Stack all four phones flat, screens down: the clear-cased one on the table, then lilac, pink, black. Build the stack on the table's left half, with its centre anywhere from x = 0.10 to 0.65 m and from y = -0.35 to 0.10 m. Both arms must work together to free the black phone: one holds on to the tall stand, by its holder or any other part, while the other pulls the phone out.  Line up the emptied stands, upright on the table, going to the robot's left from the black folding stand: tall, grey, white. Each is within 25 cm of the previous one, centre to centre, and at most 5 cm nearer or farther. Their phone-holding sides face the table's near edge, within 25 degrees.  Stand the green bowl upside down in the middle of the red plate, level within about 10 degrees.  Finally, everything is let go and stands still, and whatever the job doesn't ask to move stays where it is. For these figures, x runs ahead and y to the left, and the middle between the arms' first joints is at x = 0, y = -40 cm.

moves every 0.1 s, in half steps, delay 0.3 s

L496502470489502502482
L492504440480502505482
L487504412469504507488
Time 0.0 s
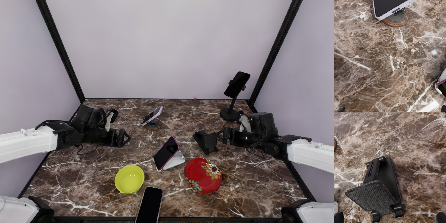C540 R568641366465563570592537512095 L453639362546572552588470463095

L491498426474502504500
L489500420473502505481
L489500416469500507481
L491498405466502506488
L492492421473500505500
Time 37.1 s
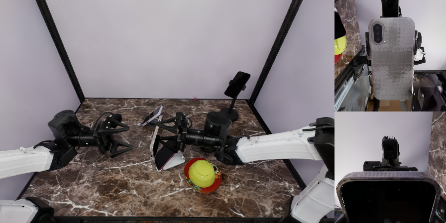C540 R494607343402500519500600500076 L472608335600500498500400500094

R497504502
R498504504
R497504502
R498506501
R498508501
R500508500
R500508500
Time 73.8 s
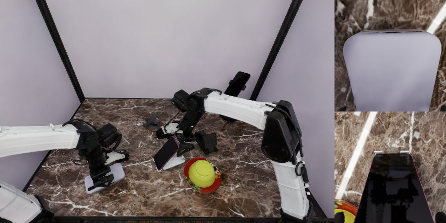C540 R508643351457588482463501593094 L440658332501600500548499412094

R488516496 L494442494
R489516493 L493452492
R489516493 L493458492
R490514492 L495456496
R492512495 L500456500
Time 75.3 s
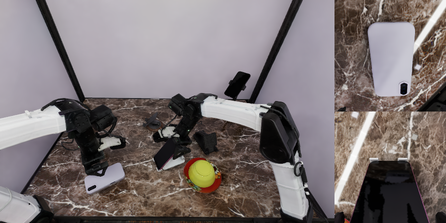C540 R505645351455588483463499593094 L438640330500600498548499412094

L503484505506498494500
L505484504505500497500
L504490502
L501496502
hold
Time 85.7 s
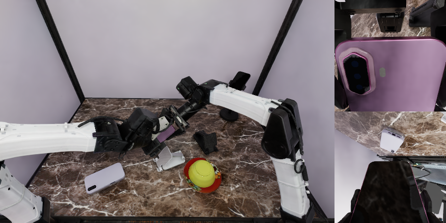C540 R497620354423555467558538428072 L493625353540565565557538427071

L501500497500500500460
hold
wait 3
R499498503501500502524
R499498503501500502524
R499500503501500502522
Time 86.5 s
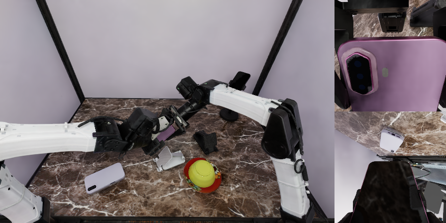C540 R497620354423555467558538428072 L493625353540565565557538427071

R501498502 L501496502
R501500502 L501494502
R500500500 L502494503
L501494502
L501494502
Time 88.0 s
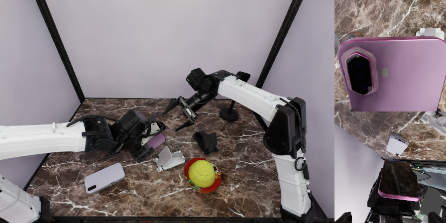C540 R505615362424560475557545432067 L480633346532580551551530420071

R496502535548504483482 L411538460465502519490
R491502531548502483489 L415536460467502520490
R486508532547504481489 L410538459467504522490
R487514533548506478490 L408538455465504523490
R487518533543506479494 L412536455467506522490
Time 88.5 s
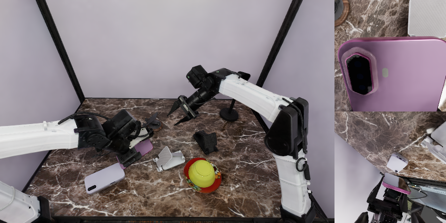C540 R506616367428569489559553439044 L467639343524590537551521417071

R487518536545508478500 L408538453465504523490
R486514539548510478500 L408538448463504524490
R488512538546510479500 L413534449464504522490
R483506541552512478500 L415540448463504520490
R479502546557516478500 L418546445463504520490
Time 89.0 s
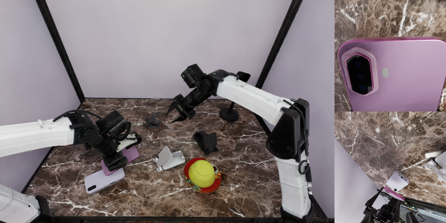C540 R503619371437577508564558449034 L452646338511597520550512414071

R475502548563520476500 L431554448468504517490
R473500549564522475500 L448556452471504513490
R474496553566524479500 L467554461479504508490
R475490555568528480500 L482552474484502505490
R476492554568530480500 L489538481488502503490
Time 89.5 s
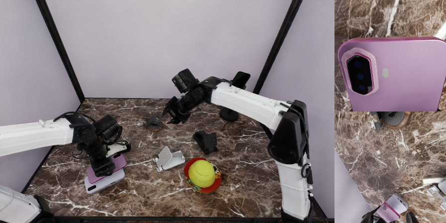C540 R499623374446579529568561459034 L441653333502600507549505413071

R475488552569532482500 L493522485489502502490
R472492547567534483500 L493512485491502501490
R473504544567536483500 L490508483489500502490
R474524542564538482500 L489508481489500502490
R477544540560538480500 L487508478488500503490
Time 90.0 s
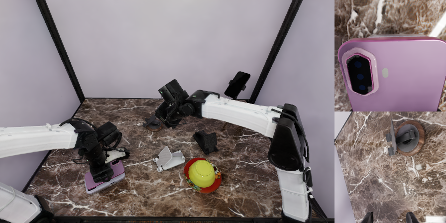C540 R492623378459567562569567473034 L440659333501600505548503412071

R486548534547534481500 L488508479489500504490
R494540529539530483500 L490506483490500503490
R501526525534526487500 L492504486493500504490
R502522520530524489500 L492502491
R500530512525520487500 L494502494
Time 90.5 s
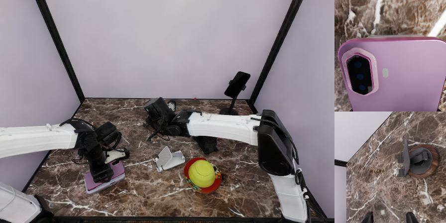C540 R487629381472552581570569480034 L440659331502600502548501412071

R500538507521518485500
R500542504518516484500
R502542503518516484500
R502542503517516485500
R503536501515514486500
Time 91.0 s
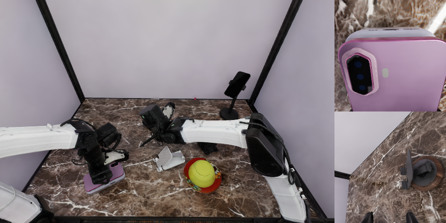C540 R486630384479542588569571483034 L439660330500600500548500412071

R504530500511512487500
R506526499509510488500
R506524499508510486500
R506526499508508486500
R506528499506508487500
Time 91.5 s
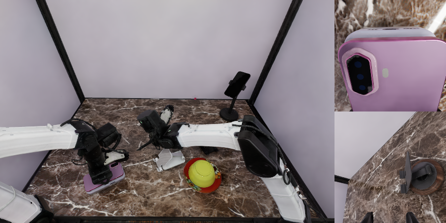C540 R485632384481539590569571484034 L439660330500600500548500412071

R505526497504508488500
R506518499504506491500
R507506500503504493500
R505494501
R504492502
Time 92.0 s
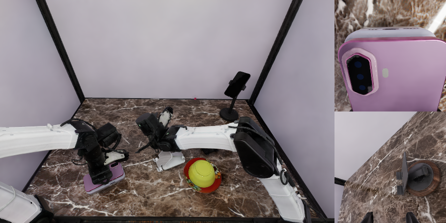C540 R486636384486538591572567484034 L439660330500600500548500412071

R501494502
R500496500
R500496500
R500496500
R500496500
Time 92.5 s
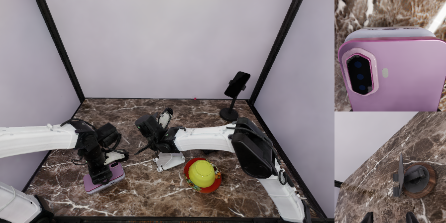C540 R486636384487537592573566484034 L439660330500600500548500412071

R500496500
R500496500
hold
R500496500
R498496501
R497516523499502503500 L501500502502500499525
R495536545499504503500 L501500502500500500525
R493540546 L500500500500500500523
R489556563499504503500
R490562569499504503500
R485538556
R484532551 L501468502
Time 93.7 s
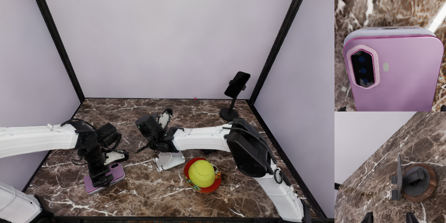C540 R487641388490537592573566481034 L439660330500600500548500412094

R486524546502500503500 L501442502
R481518549 L503424505
R486518539 L505430504
R492520533 L499438498
R492516528 L493446492
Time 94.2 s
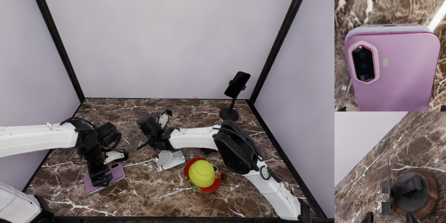C540 R485648398491537593571567480034 L439654331500600500548500412094

R487508529 L496446493
R488510526 L499446498
R491512524 L499452498
R494514520 L499458498
R494514520 L499462498
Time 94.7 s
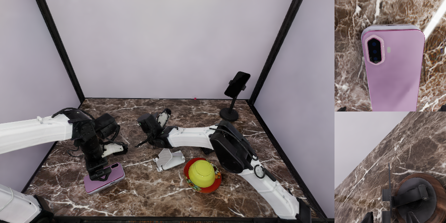C540 R485649401491536593571567480034 L439648331500600499548499412094

R494512520 L499462498
R494512520 L500462500
R494512518 L500464500
R495514515 L503470501
R494512513 L503474501
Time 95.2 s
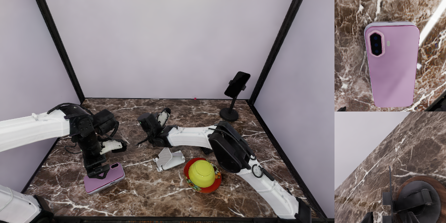C540 R485650403491536593571568480034 L439643330499600498548499412094

R495512510 L503478501
R495512510 L504478502504500495500
R495512510 L504480502504500495500
R496512509 L504480502505500497500
R499510505 L504482502505500497500
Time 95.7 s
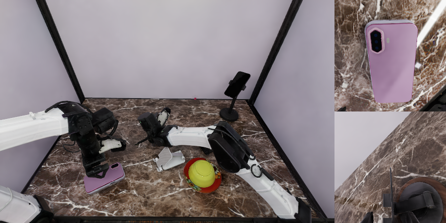C540 R484650404491536593571568481034 L438642330499600498548499412094

R500504500 L501488502
hold
hold
hold
hold
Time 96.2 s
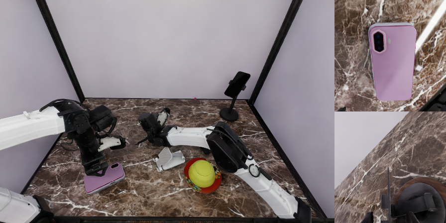C540 R484652405490536593571568481034 L439640330501600500548500412094

hold
R499496498500500500466
R500496500500500500466
R500496500500500500482
hold
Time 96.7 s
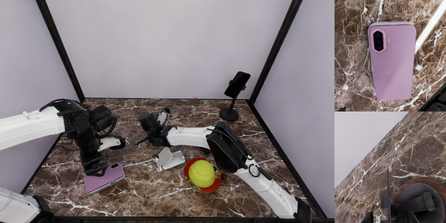C540 R484652405491537592572567480010 L439640330500600500548500412094

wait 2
R497472499499498498498
R495448499499494498498
R490434499497482495498
R483422499494472494498
R477414497493458492498
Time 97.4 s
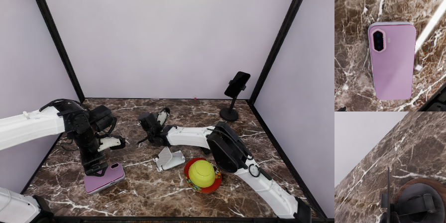C540 R484652405490539592573565480002 L439640330500600500548500412094

R475408497494450494498
R474404495495444496498
R475402494497442499498
R477406493498442501498
R477410488499440503498
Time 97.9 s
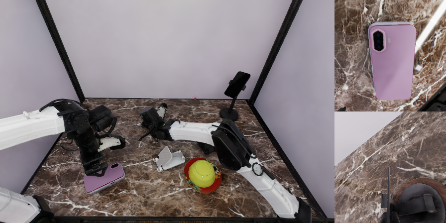C540 R481649404475548584581557491002 L439640330500600500548500412094

R478418483499440503498
R478420478500438504498
R476420475501438509498
R474416472501436513498
R471412468503436517498
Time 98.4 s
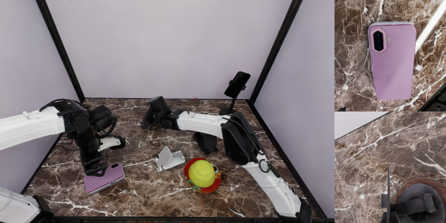C540 R479647402451559565584553515002 L439640330500600500548500412094

R468404466505436520498
R464404463506434525498
R460408457507434526498
R455416452509434530498
R454432451509434530498
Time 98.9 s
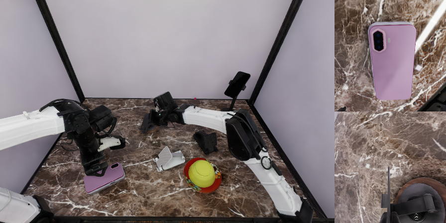C540 R478648398435563542576555534002 L439640330500600500548500412094

R454450446507434531498
R451466443507434531498
R453486437507434531498
R453496430507434531498
R456498431508438533498
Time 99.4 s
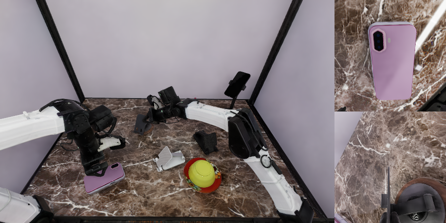C540 R472641390418555516553563557002 L439640330500600500548500412094

R459492436511444533498
R466478451511456530498
R469474465513466529498
R472476473511474526498
R474482476510476524498
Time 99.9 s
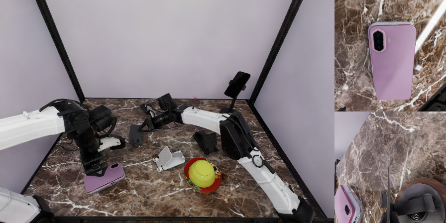C540 R468650380413547490529568567002 L439640330500600500548500412094

R475486478509480523498
R478490478510482520498
R481494481508486516498
R481498481507488515498
R484504482504488514498
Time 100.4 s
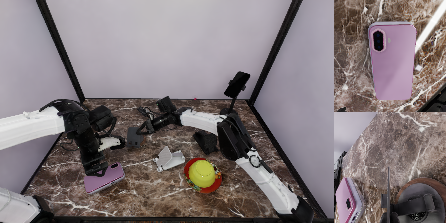C540 R467651379411543486522567571002 L439640330500600500548500412094

R486508480504488514498
R488508479503488512498
R488508479502488511498
R489506478501488509498
R490506480501490509498
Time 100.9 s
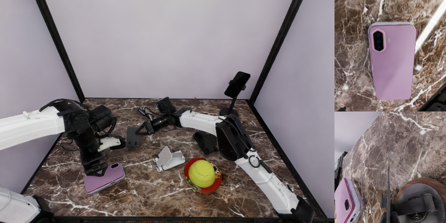C540 R466651380410541486519566573002 L439640330500600500548500412094

R490506480500490507498
R490506480500490507498
R490506480500490507498
R492504484499492505498
R496502489
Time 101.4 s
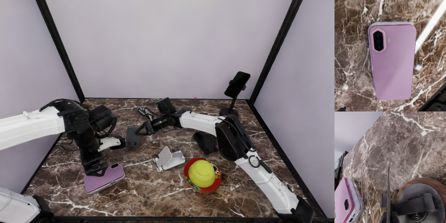C540 R465652379410540484516566573002 L439640330500600500548500412094

R499502494
hold
R502502503
R502500503
R502500503
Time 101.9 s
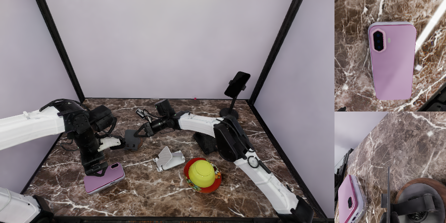C540 R464652377409537481512567574002 L439640330500600500548500412094

R502500503
R502500503
R502500503
R502500503
R502500503
R502500503499502498532 L531500509505502492500
R502500503499502498532 L560498518510504485500
R502500503499502498524 L581496526513504478500
R502500503 L598490534518504473500
L606484536518502468500
L610484534517502466500
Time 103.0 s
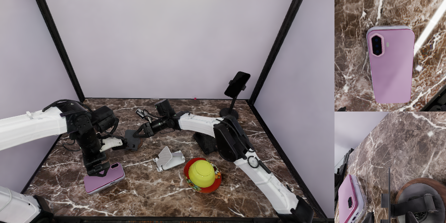C540 R464652377409537481512567573033 L443641331502600502546500411094

R528488511503506498500 L611482533516504465500
R554476519505508497500 L611482533515504463500
R577464523507510496500 L614480534515504463500
R561438531513510502500 L589480528512502469500
R564416536521514504521 L591480527511504468500
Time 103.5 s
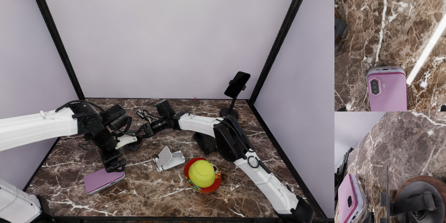C540 R466656375411540480515569571033 L459640336516598511544503410094

R569418529523516500521 L594478528510506466500
R581432521523518495513 L607476531512508462500
R556440520522514498500 L590476525509506469500
R561442524524518497517 L593474523511506468500
R570448523524522493517 L596470524512508465500
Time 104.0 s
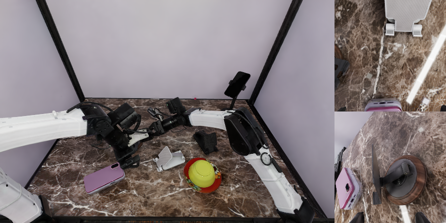C540 R480651379411545488524566571053 L473640341529594515542502409094

R588454517522524489510 L610470527512510462500
R566448521522520494500 L591472522510508466500
R569444521522522494516 L567472518507506473500
R575452516520522490516 L544470511505504478500
R590462509517526485510 L534472505504502484500
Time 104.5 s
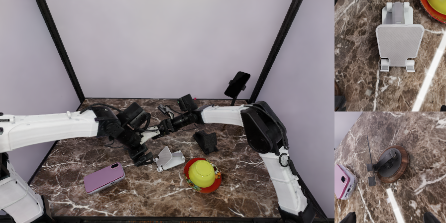C540 R494646380414552501537559571070 L486640344541589518539501408094

R570462511517520490500 L528474504503502486500
R574460511514522489509 L525476503503502486500
R580468505512524486509 L523478503503502489500
R597476498509528480506 L515486502502502492500
R577476500508522486500 L509490499
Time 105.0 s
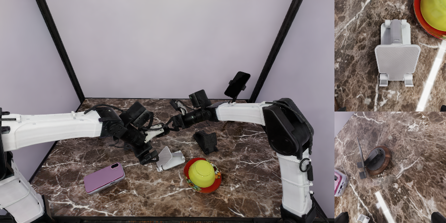C540 R508640382420557517551551569091 L490638346547586520538500408094

R578472502510522485500 L503496501
R582478497509524483500
R599488489504528479500
R580486494504522484500
R580480496507524484500
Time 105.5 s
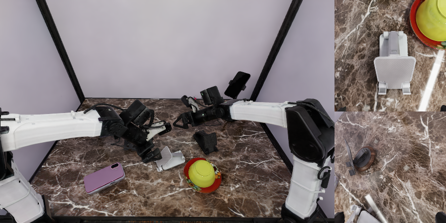C540 R522636381428563529564544563094 L492637346550585520538500407094

R583484494506526482500
R599490487502530480500
R581488491502524485500
R582484493502524485500
R586490488502526485500
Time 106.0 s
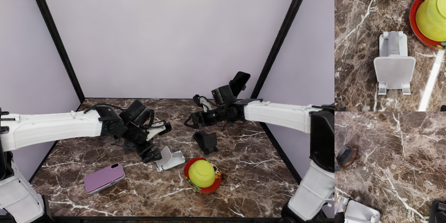C540 R536633380440569540577536553094 L492637346550585520538500407094

R599494482500530481500
R582494485502524485500
R581488486502526485500
R584492484502528485500
R600496479500532481500
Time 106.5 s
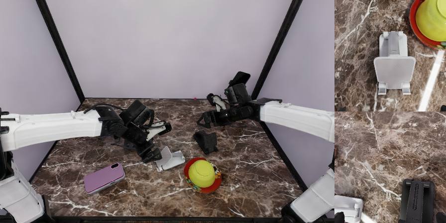C540 R550629379451572549586529543094 L492637346550585520538500407094

R582496485501526486500
R584494484502526485500
R587498482502528485500
R600500477503532482500
R580498482502526485500
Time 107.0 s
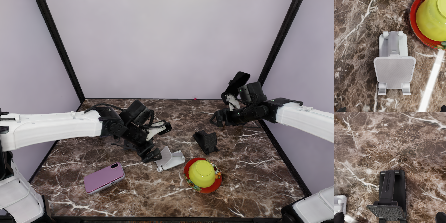C540 R564626376464574556593522531094 L492637346550585520538500407094

R580496482507526484500
R585500482506526482500
R597506479506528482500
R583500483507524484500
R571500485507520484500
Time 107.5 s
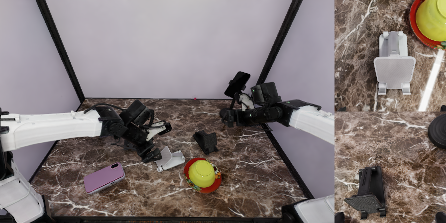C540 R576625374477575562597515518094 L492637346550585520538500407094

R559504485505516485500
R557508486505516485500
R553508487505514485500
R545506489504512488500
R538502493505510490500
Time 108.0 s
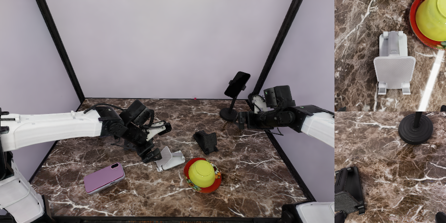C540 R589624371491574567600507506094 L492637346549585520538500407094

R535502495505510490500
R532504495505510490500
R532502495506510491500
R533502496506510491500
R528498500508508493500
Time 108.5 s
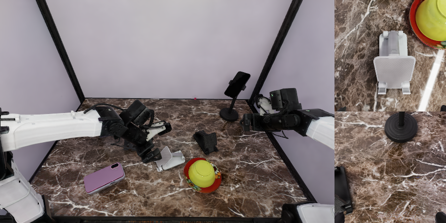C540 R594624369496573568600504502094 L492637346549585520538500407094

R521498504506506494500
R516498504506504494500
R515498505506504494500
R512498504506504494500
R512498504506504494500
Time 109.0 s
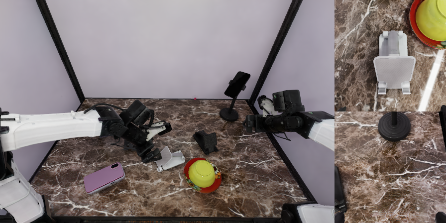C540 R596625368498573568600502500094 L492637346549585520538500407094

R512498504505504497500
R508496505
R505496504
hold
hold
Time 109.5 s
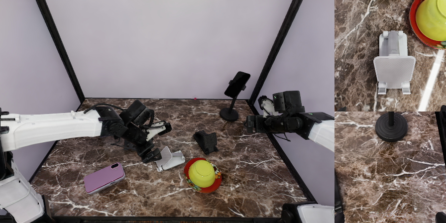C540 R598625369501572569600501498094 L492637346549585520538500407094

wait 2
L516524504
L533546508
L538554512
L543570514
L539568514
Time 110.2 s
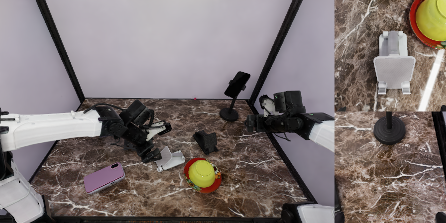C540 R598624369501571570600500498094 L492637346550584520538500407094

L536560513
L532550511
L528546508
L526542508
L523542507
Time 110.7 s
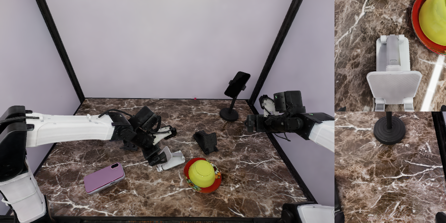C540 R598624369501571570600500498094 L498646348549585520537500407094

L520540506
L519540507
L519538505
L519536505
L516532504
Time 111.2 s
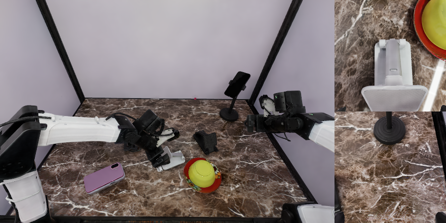C540 R598624369501571570600500498094 L500650349550585520537500407094

L514528503
L511524503
L511522503
L508522502
L508522502
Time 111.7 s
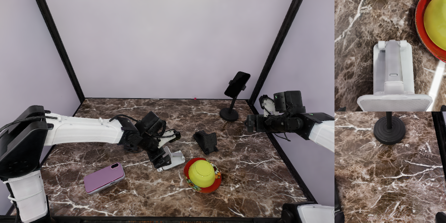C540 R598624369501571570600500498094 L501651349550584520537500407094

L507520500
L504512500
L503502501
hold
hold
